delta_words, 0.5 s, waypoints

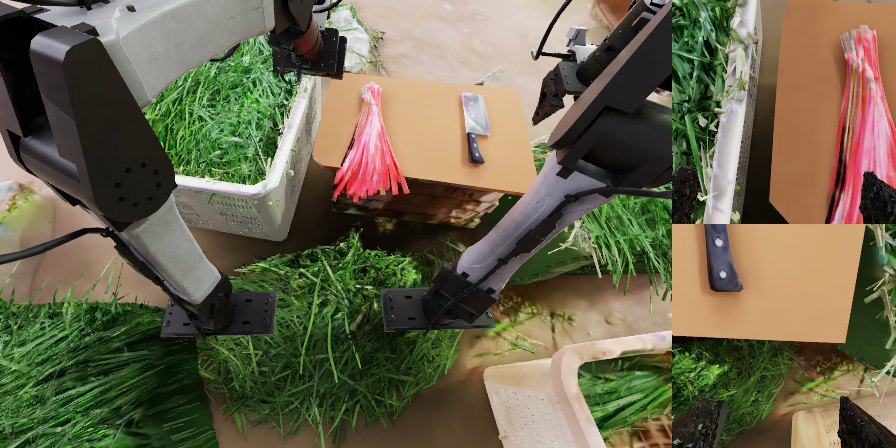R 412 369 402, 2 100 7, 99 -1 -13, 60. L -41 341 511, 8 77 63, 99 1 -14, 80. Camera 840, 0 90 44, 100 0 0

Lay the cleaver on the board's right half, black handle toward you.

R left 5 up 11 near 7 tipaway 0 close 1 L right 0 open 1
